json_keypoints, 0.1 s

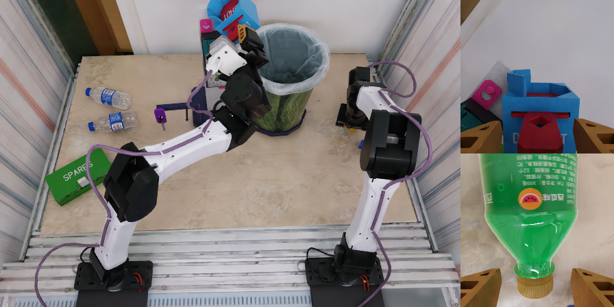R 448 -413 45, 20 -26 -94, -37 -91 18, 50. L 439 -17 425, 94 28 20, 7 -73 68, 48. Camera -168 -5 967, 49 0 -87, -2 -100 -1
{"right": {"points": [423.4, -381.4, 158.0, 460.6, -381.1, 38.7, 435.0, -444.8, 50.9]}, "left": {"points": [326.8, -51.1, 400.4, 441.8, -42.3, 447.9, 436.9, 7.5, 402.0]}}

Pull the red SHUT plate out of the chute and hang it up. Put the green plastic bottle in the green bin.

{"right": {"points": [423.8, -382.3, 147.5, 462.1, -382.6, 28.7, 437.1, -445.3, 40.6]}, "left": {"points": [332.4, -53.9, 395.6, 447.9, -49.7, 442.2, 444.0, 1.5, 398.9]}}
